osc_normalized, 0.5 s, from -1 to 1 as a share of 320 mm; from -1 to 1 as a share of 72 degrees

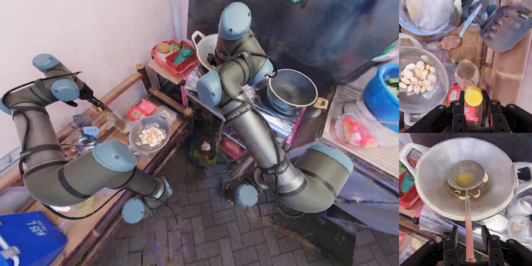R 599 -198 551, 52 -19 -84, -34 -94 0, 44. L 590 511 305, 0 -1 -100, 57 82 -1, 32. Camera 85 -8 984, 38 -9 -92, -11 -99 5

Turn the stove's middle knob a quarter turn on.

[-0.153, -0.101, 0.020, 0.002, -0.051, -0.083, -0.01, 0.000, 0.000, 0.000, 0.000, 0.000, 0.000, 0.99]
